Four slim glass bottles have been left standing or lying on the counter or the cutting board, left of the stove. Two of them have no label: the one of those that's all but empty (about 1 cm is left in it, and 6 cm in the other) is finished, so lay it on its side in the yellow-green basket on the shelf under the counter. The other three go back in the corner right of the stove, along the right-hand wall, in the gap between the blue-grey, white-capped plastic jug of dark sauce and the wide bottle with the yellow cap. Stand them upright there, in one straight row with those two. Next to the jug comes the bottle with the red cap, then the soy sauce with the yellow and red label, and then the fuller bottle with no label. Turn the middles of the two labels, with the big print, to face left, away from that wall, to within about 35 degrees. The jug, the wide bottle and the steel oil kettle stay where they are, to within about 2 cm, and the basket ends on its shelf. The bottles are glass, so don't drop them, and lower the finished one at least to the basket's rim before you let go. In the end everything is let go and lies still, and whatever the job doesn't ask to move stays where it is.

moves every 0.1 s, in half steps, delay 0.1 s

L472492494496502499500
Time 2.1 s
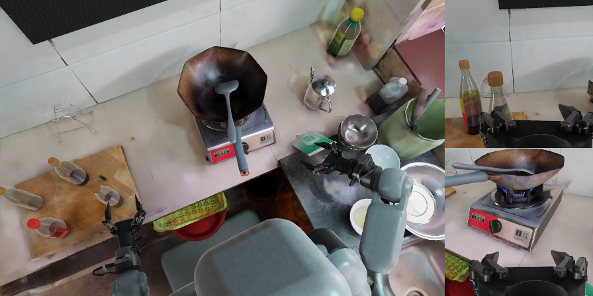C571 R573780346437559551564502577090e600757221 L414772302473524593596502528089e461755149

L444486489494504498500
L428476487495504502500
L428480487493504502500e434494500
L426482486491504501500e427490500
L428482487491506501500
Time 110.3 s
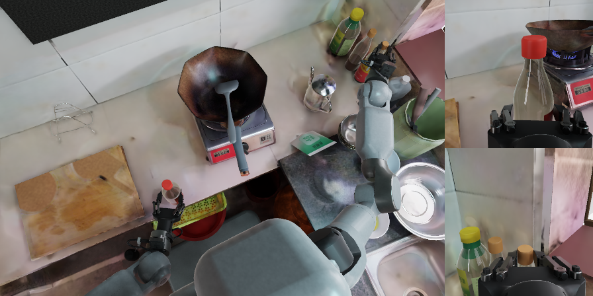C571 R657768454538529588592501460028e610741297 L453790314506537593600500494064e383727194

R499496502
hold
hold
hold
hold
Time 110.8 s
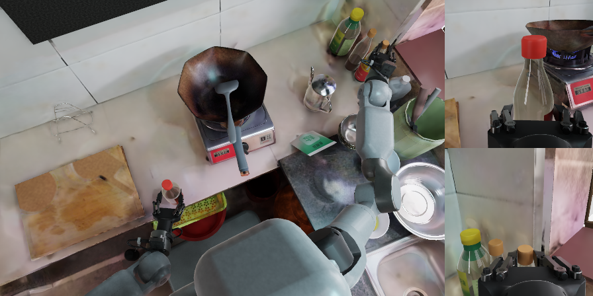C571 R657767454538528588592501460028e610741297 L453790314506537593600500494064e383727194

R502504501
R503508503
R503512503
R503510503
R501510503
R500510500
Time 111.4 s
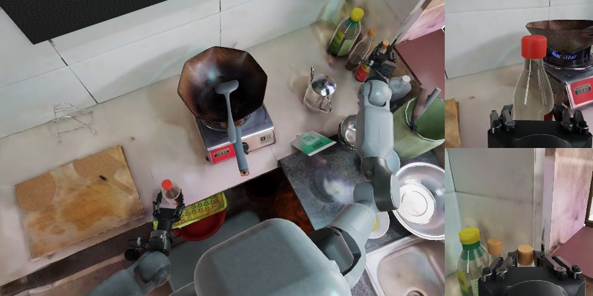C571 R658769455538528588592501460028e610741298 L453790314506537593600500494064e383727194

R498512499
R498514499
R500514500
R500512500
R498512499
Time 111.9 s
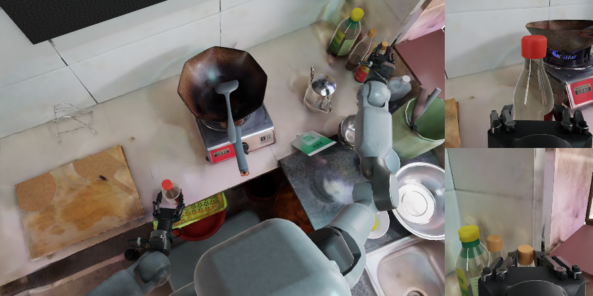C571 R658770455538528588592501460028e609741298 L453790314506537593600500494064e383727194

R499516497
R500500500
R500500500500500500490
hold
R501504498
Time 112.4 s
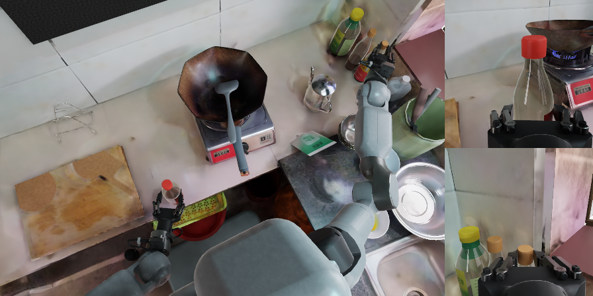C571 R658770455538527589592501461028e609741298 L453790314506537593600500494064e383727194

R501506498
R501506498
R501504498
R500504500500500500518
R500502500500500500518
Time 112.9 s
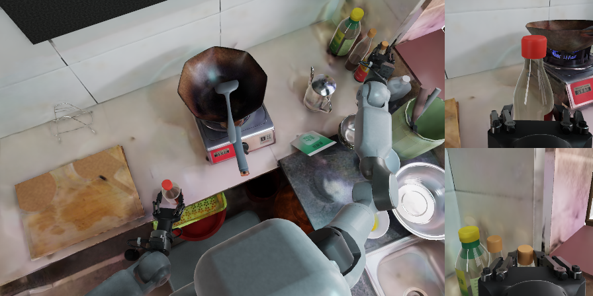C571 R658770455538527589592501460028e609741298 L453790314506537593600500494064e383727194

R500502500500500500516
R499506497497500501505
R499506497
hold
hold
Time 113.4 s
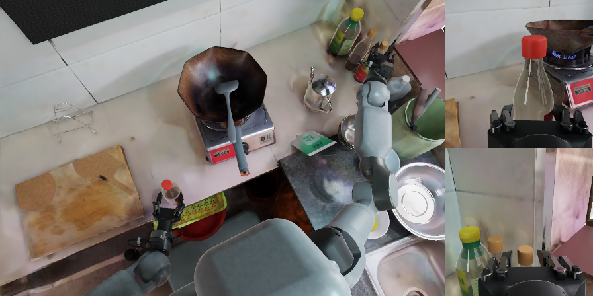C571 R657770455538527589592501461044e609741298 L453790314506537593600500494064e383727194

R497486490
R495468481
R486442471501500498515
R483428461501500498515
R485450477503498499511
R494482493
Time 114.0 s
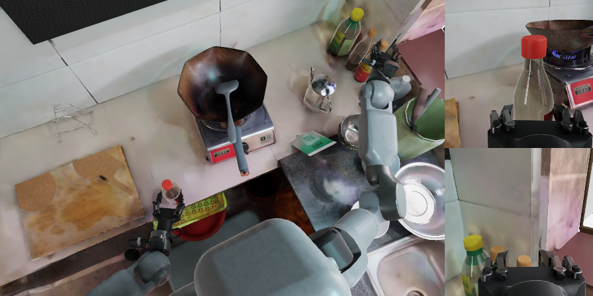C571 R655759449538527588592501460058e613742291 L453790314506537593600500494064e383727194

R499504497
hold
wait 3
R480494503500492500500e505498493
R425476505504476500500e519494478
R352454500509456499500e536486458
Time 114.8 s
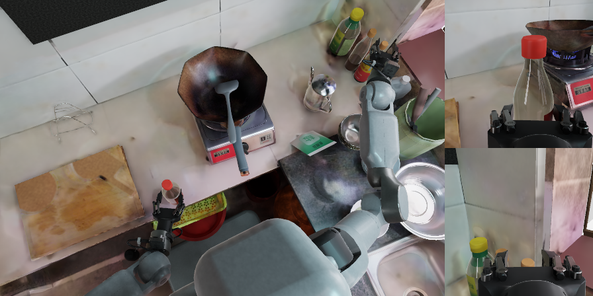C571 R651757449534526590594502465059e616741288 L453790314506537593600500494064e383727194

R281444484509436499500e548478443
R229450451504424500500e552468439
R209464411502420501500e552460439
R220482381499424502500e547458445
R273498378496438500500e536462458
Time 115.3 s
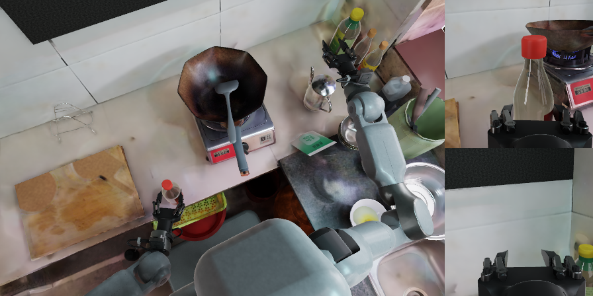C571 R588745438474521594597506525059e626736276 L453790314506537593600500494064e383727194

R358504413496460500500e522474476
R444502461498484499500e510488491
R492502493
hold
hold
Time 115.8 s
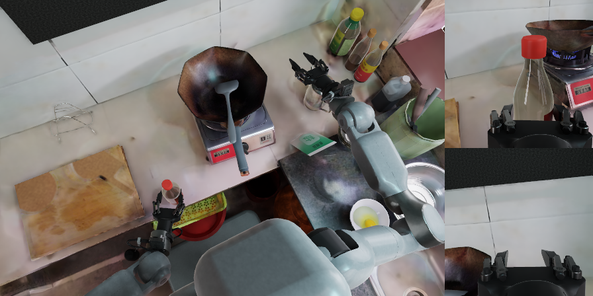C571 R563745423452522585588507548059e630730271 L453790314506537593600500494064e383727194

hold
R496494499501498496500e506490502
R478480491504494489500e516466508
R444464478510488480500e528434517
R397456460513478473500e533402532
R347468434510466468500e527378551
R298490402509456467500e512364573
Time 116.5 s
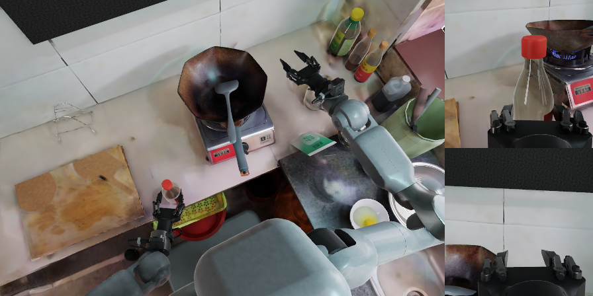C571 R550738418447523581582491556059e634716276 L453790314506537593600500494064e383727194

R259522359503446469500e491364595
R235560309497438473500e465376613
R335550367495460485500e469428574
R343568336489458489500e454446579
R316578272483450493500e430446604
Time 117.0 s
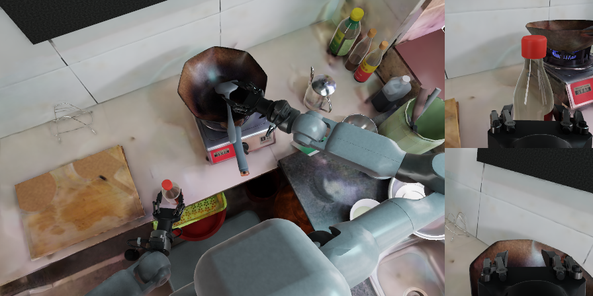C571 R499743385424533556551476583059e631690296 L453790314506537593600500494064e383727194

R363560316485460494500e445464575
R392560308482462495500e440482571
R388556268477460500500e423492584
R421540317480468501500e443498559
R447528344482474502500e447506548
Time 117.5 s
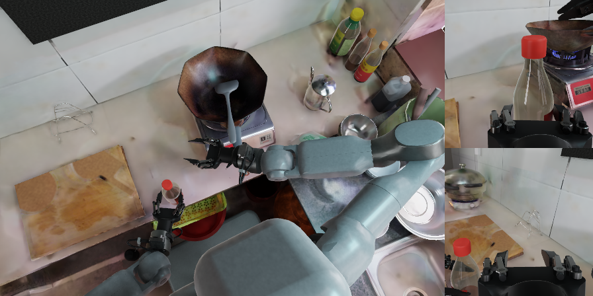C571 R467757335411541522519489598059e616683315 L453790314506537593600500494064e383727194

R453520349482476502500e446510546
R465516364483478500500e456510537
R486506443494492500500e481506516
R496502488
hold
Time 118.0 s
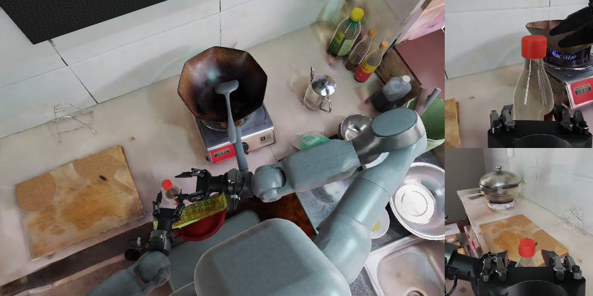C571 R459760310409541505506500600059e607685323 L453790314506537593600500494064e383727194

hold
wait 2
R486504503498500499500
R476510506
R476512508
R480512503
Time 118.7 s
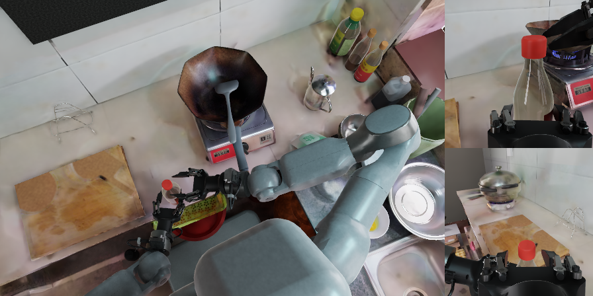C571 R456761310409541505506501600059e603685326 L453790314506537593600500494064e383727194

R484510502498500499500
R486508503
R490508505
R490506505
R492506503
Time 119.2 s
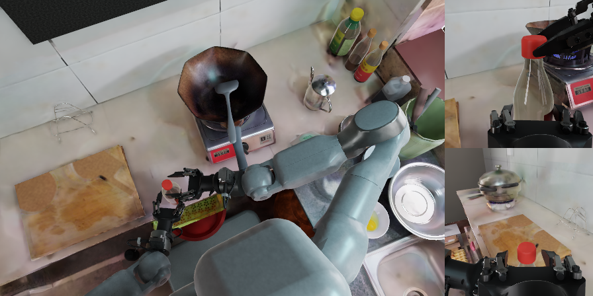C571 R452763311409542505506501600059e598686329 L453790314506537593600500494064e383727194

R492506505
R492506503498500499500
R495504502498500499460
R497502501498500499460
R501502503500500500460
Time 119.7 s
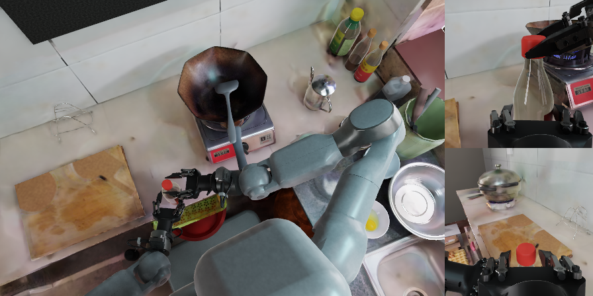C571 R451764311409542504506502600041e596686330 L453790314506537593600500494064e383727194

R502502501500500500469
R500500500500500500469
R500500500500500500469
R502502501
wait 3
L500500500500500500526
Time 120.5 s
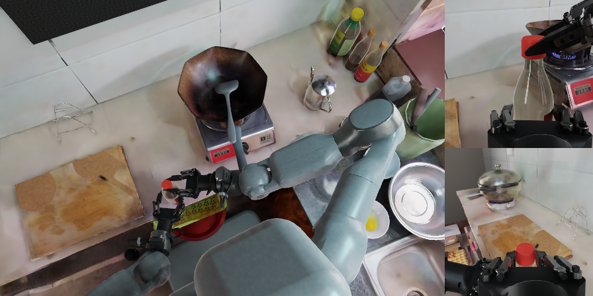C571 R451764311409542504506502600033e596686330 L453790314506537593600500494064e383727193

L500500500500500500526
L500500500500500500523
L500500500500500500508
hold
hold
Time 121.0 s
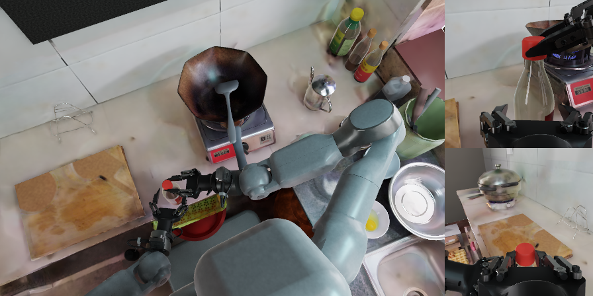C571 R451764311409542504505502600033e596686330 L453790314506537593600500494087e383727193

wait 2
L499490476
L498482456
L500486451
L503494471
L502494477
L501492475
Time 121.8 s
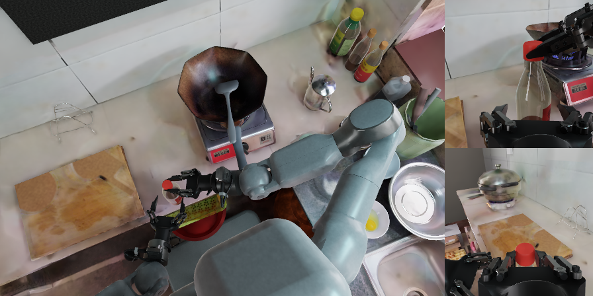C571 R451764311409542504505502600033e596686330 L452787306506537593600500494087e382722188

L501494475
L502496479
L501496481
L500498483
L500498483
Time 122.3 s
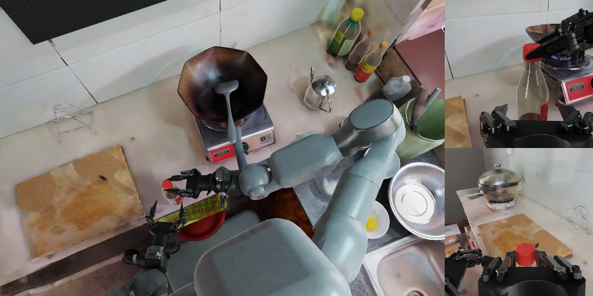C571 R451764311409542504505502600033e596686330 L452785301506537593600500494087e381719184

L500496483
L501498487
L501500492
L500502496
L499502497
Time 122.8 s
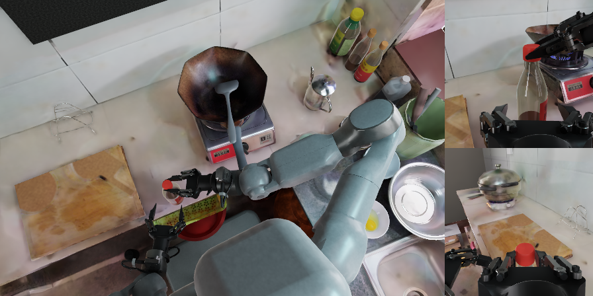C571 R451764311409542504505502600033e597686329 L452784299506537593600500494087e381718183

L501502498
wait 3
R519504496500504500490
R539510494499508502490
R557518486497510501490
R563522486498512499490
R563520486497514501490
R564520484497514501490
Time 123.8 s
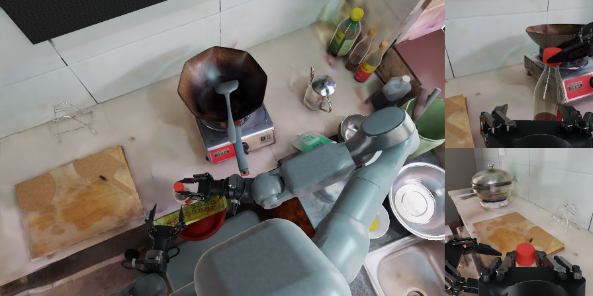C571 R461767310409540512513500599033e606688324 L452784299506537593600500494087e381717183

R566522485498512499490
R567518487497512501490
R568518492497514501490
R568520492498514499490
R566516489498514499490
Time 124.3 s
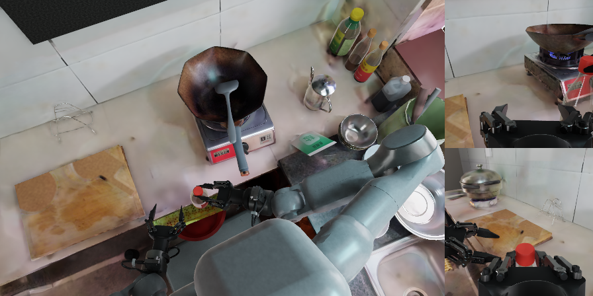C571 R477771308410539521523500597033e619691312 L452784299506537593600500494087e381717183

R566514491497516501490
R567514494497516501490
R569516493497514501490
R569514494497514501490
R569516499498516499490
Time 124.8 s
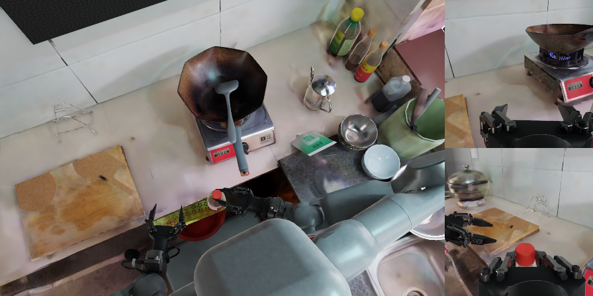C571 R493773306412537531533500594032e632690295 L452784299506537593600500494087e381718183

R570512501498518499490
R571512500498516499490
R570510501498516499490
R571510504498516499490
R571506506498516499490
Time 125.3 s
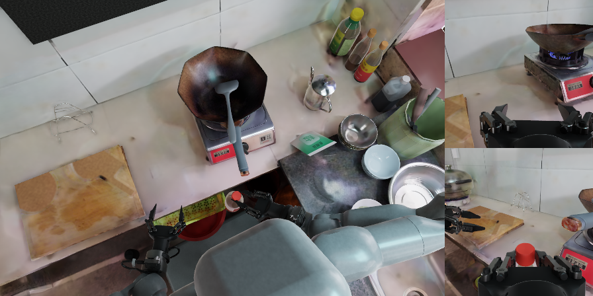C571 R509775306417537541544500590032e640686273 L452784299506537593600500494087e381718183

R572504509498516499490
R569500510500516500490
R568500512500516500490
R568498512498516499490
R568496513498516499490e494464422
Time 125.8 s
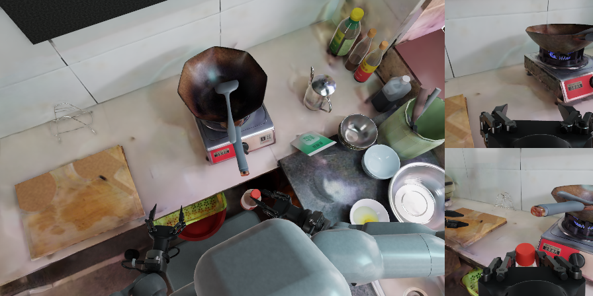C571 R525775308422536551555501583032e642677255 L452784299506537593600500494087e381718183

R566492517499516497490e491466419
R567486526499518497490
R562480528498518499490
R558480527498516499490e483466440
R551474528498514499490e481470433
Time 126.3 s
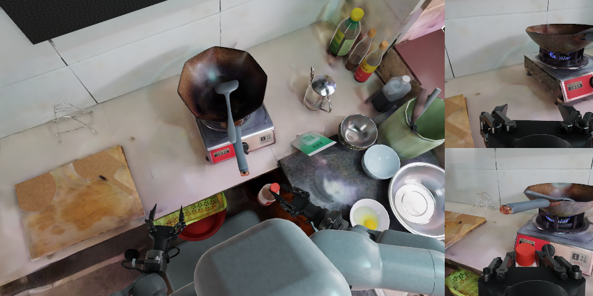C571 R541772313430538561566502575032e639668241 L452784299506537593600500494087e381718183

R553470535500516500490
R548466536501514498490
R545468534499512497490e477474448
R542468536498512499490e476482441
R546462541500514500490
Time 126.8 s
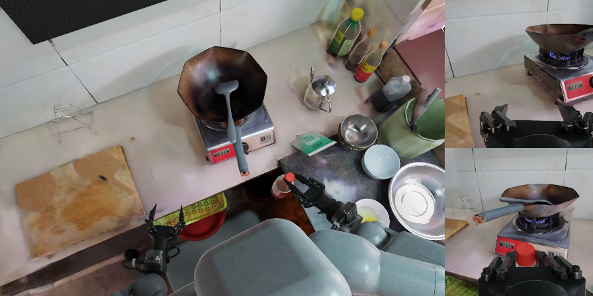C571 R553765321438540567574503567032e634660228 L452784299506537593600500494087e381718183

R542464540501514498490
R541468537501512498490e482490463
R541470537500512500490e482498463
R545468543500514500490
R542472540500514500490
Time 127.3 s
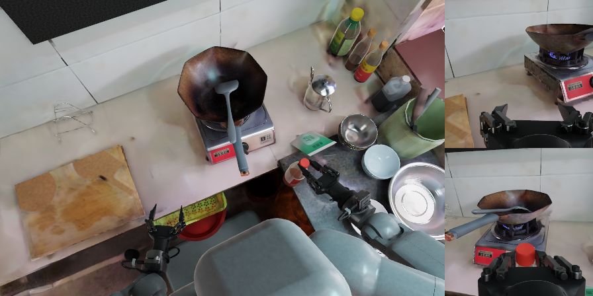C571 R564757331447541574582503557032e630657220 L452784299506537593600500494087e381718183

R536474533501510498490
R526484523501508498490
R522486519500506500490
R521488519500506500490
R519490518501506498490
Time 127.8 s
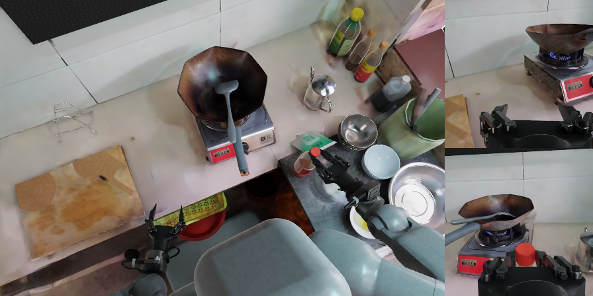C571 R572753338453541578586502551032e628655218 L452784299506537593600500494087e381718183

R514492514
R511492511499504502490
R510494508
R509496505
R509496505500502500490
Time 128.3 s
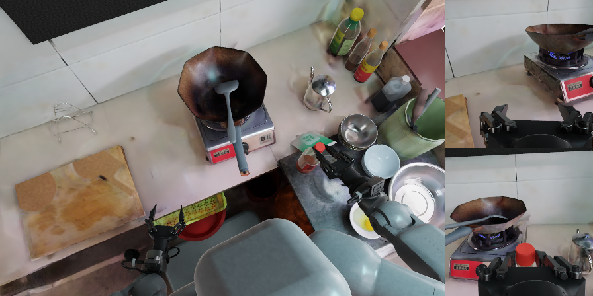C571 R575751341455541579588502548032e628655217 L452784299506537593600500494087e381718183

R508496507
R508496507500504500490
R507498505
hold
hold
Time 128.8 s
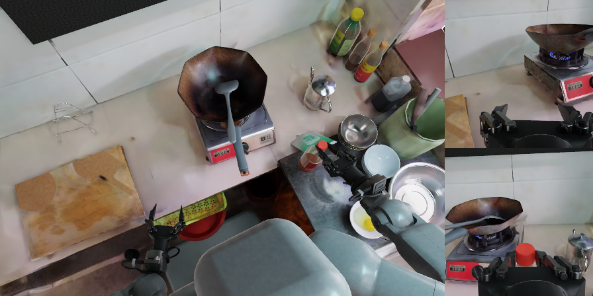C571 R577750343457542580589502546032e628655217 L452784299506537593600500494087e381718183

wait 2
R514492514500504500490
R528484528500508500490
R541478539501512498490
R545478543501514498490
R545478545501512498490
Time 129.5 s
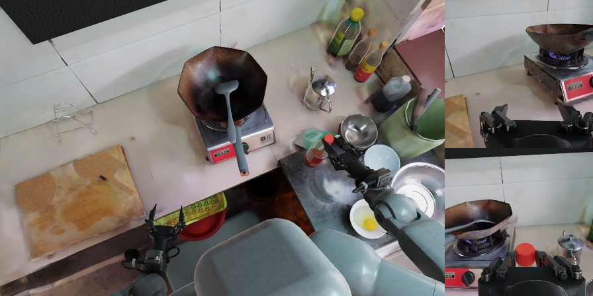C571 R583747348463542583592502540032e628655217 L452784299506537593600500494087e381718183

R543478544501512498490
R542478546503512499490
R540478546503512499490
R542480546503512499490
R540480546502512501490
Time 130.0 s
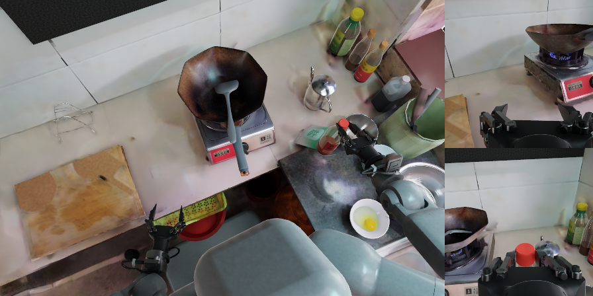C571 R595742360474542587596501529032e630657220 L452784299506537593600500494087e381718183

R542482546502514501490
R541482548503514499490
R539484549501512498490
R537484549502512501490
R539486549502514501490
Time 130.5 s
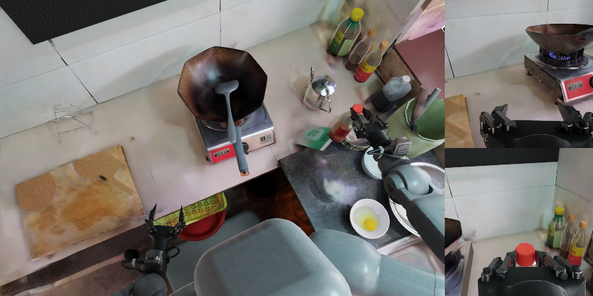C571 R606738371485542590599501516032e633660225 L452784299506537593600500494087e381718183

R539490549501514498490
R535490552503514499490
R535494552502514501490e520530538
R535498552502514501490
R537496555502516501490
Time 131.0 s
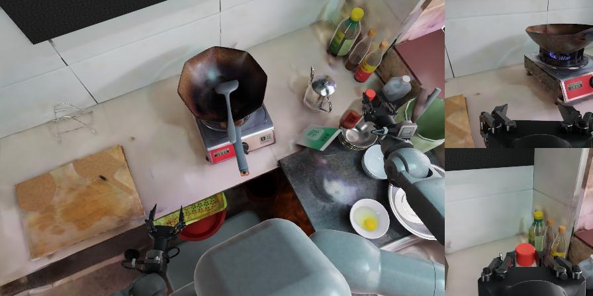C571 R617736383499541591600500502032e637664233 L452784299506537593600500494087e381718183

R533502553502518501490
R530506555502518501490
R528512556499516502490
R527514558500518500490
R525518557502520501490
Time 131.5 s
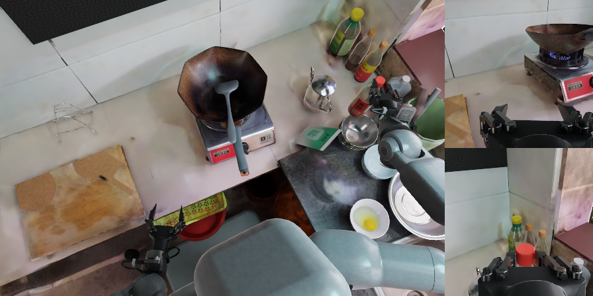C571 R628738396515541590599500484032e641671246 L452784299506537593600500494087e381718183

R519524557501518503490
R518528554499518502490
R518532552499520502490
R514536553501518503490
R512540552501518503490
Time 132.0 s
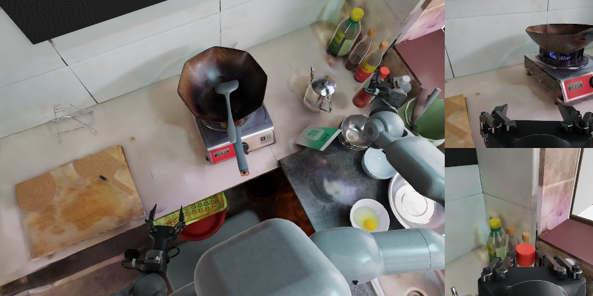C571 R636744408532540586594501465032e641678264 L452784299506537593600500494087e381718183

R515546549499520502490
R513544550498518499490
R515544549498516499490
R519546546499516502490
R522546543499514502490
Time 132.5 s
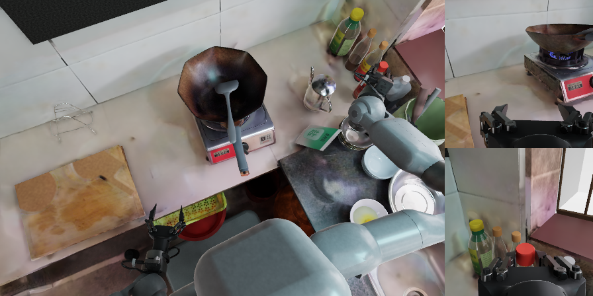C571 R643754420546541579586502449032e637685283 L452784299506537593600500494087e381718183

R525546542500512500490
R530546539498512499490
R530546538498512499490
R531542536500508500490
R526540532498506499490
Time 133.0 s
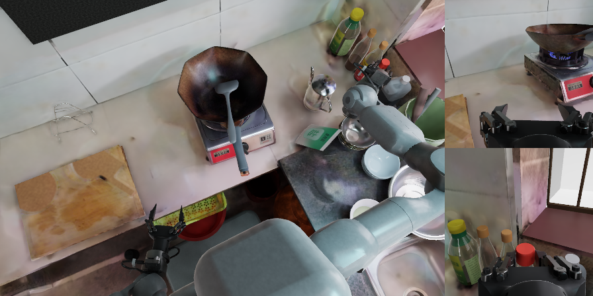C571 R651764429555541573579502439032e631691296 L452784299506537593600500494087e381718183

R522528519
R517524517
R518522514500502500490
R520520510
R511516511
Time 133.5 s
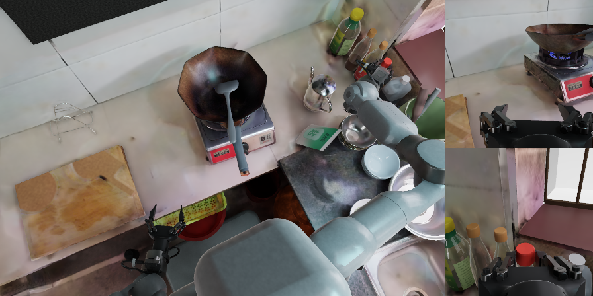C571 R657770434557541571577502437032e628694302 L452784299506537593600500494087e381718183

R510514508
R509512505
R509510504
R507510503
R507508505
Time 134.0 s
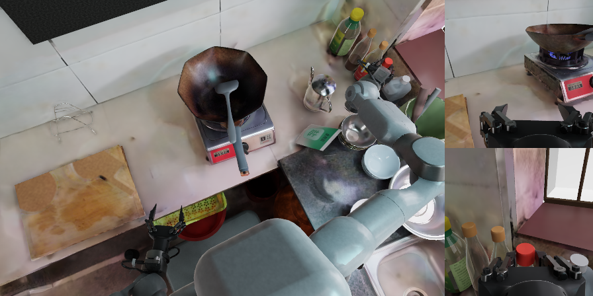C571 R659772436557541571577502436032e626696304 L452784299506537593600500494087e381718183

R507508505
R505508504
R502506501
R500504500
R500504500
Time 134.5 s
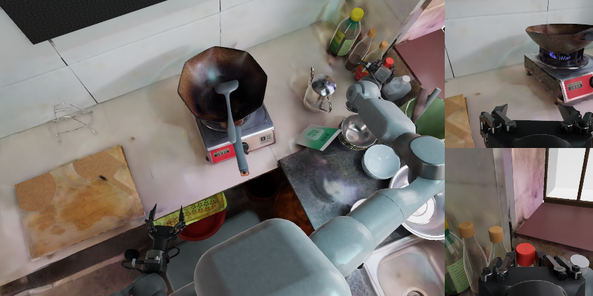C571 R661773436557541571577502436032e626696304 L452784299506537593600500494087e381718183

R500504500
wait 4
R503502499
R506504500
R510504502
R511504500
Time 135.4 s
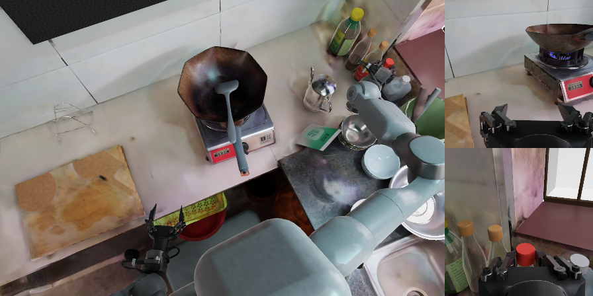C571 R661774437557541571577502437032e625696305 L452784299506537593600500494087e381718183

R511506500
R511506500
R508504501
R508502501
R508504501
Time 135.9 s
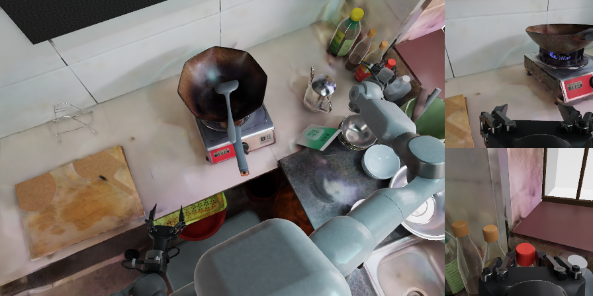C571 R664775437557541571577502437032e625697305 L452784299506537593600500494087e381718183

R511504500
R510506502
R510504502
R508504501
R508504501
